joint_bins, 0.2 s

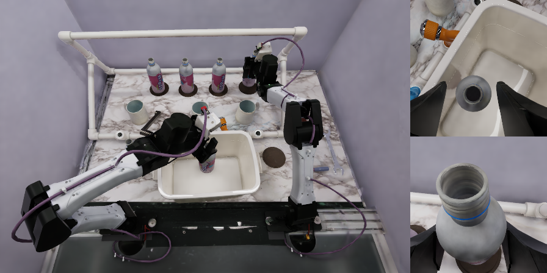R joints 7 135 103 23 0 -1, 673 -213 138, 97 13 -18, 14 -99 0, 64. L joints -51 70 55 -13 6 2, 228 3 216, 47 -74 -47, -84 -54 0, 67. Camera -112 25 855, 49 -1 -87, -2 -100 0

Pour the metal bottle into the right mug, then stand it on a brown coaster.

128 130 127 130 128 129 159 128 129 115 139 128 128 149
